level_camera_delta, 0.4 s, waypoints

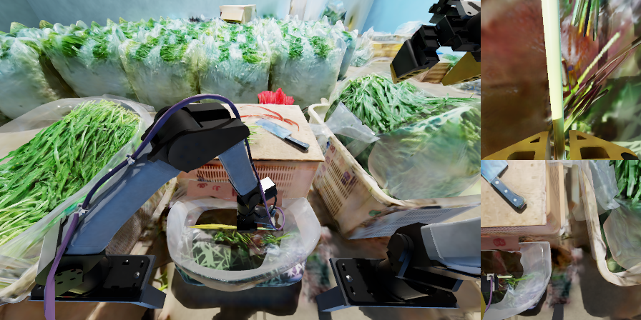R 357 106 343, 0 88 47, 100 2 -2, 93. L 30 610 273, 6 100 -2, -2 -2 -100, 7. Camera 801, 0 69 72, 100 -1 0

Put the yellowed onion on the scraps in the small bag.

R500500500 L506515504501499498497
